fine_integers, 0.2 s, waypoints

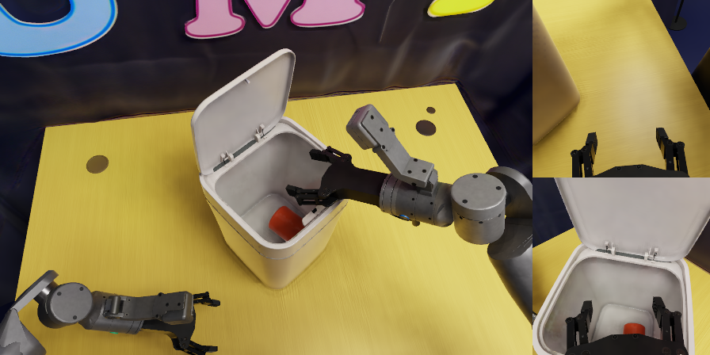R 445 -55 344, 57 70 -42, 78 -63 0, 72. L 270 131 130, -10 -78 -61, -99 13 0, 72. Camera 122 51 891, 51 -7 -86, -13 -99 0
44458,-5502,34430,-20929,-9971,-13331,7181,27044,13066,13003,15443,-17673,7635,7199

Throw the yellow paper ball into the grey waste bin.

42337,-8024,37612,-20869,-10018,-13348,7236,27013,13088,12964,15370,-17675,7639,7240
